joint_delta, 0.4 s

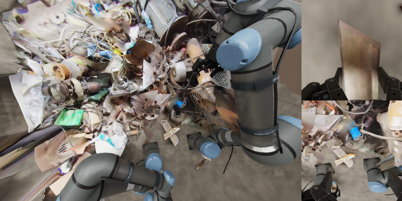R joints -70 -110 -49 -136 102 24, 490 -115 437, -45 6 -89, -14 -99 0, 88. L joints -221 -42 -155 -73 90 53, -202 177 75, 1 1 -100, 8 100 1, 59. Camera 385 222 913, 7 -10 -99, -18 -98 9

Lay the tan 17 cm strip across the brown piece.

L506501502495500486459
